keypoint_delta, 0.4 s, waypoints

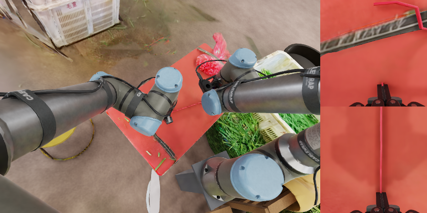R 351 689 368, -1 100 0, -40 0 92, 1. L 135 688 274, 11 99 5, -39 0 92, 2. Camera 1075, 16 90 41, 98 -18 0

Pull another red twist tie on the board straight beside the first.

R501499499511501477489500528 L500501499487500526509501475
